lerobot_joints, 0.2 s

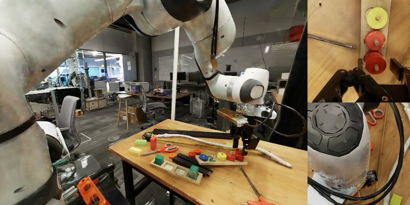R joints -13 52 2 -83 2 132 21, 687 -135 61, -6 7 -100, 58 82 2, 48. Camera 62 -303 398, 63 75 -21, 76 -65 -3
{"j1.pos": -13.4, "j2.pos": 51.7, "j3.pos": 1.9, "j4.pos": -83.5, "j5.pos": 2.2, "j6.pos": 131.8, "j7.pos": 21.2, "grip.pos": 59}

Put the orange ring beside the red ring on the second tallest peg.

{"j1.pos": -13.4, "j2.pos": 49.3, "j3.pos": 1.9, "j4.pos": -85.1, "j5.pos": 2.2, "j6.pos": 131.0, "j7.pos": 21.2, "grip.pos": 59}
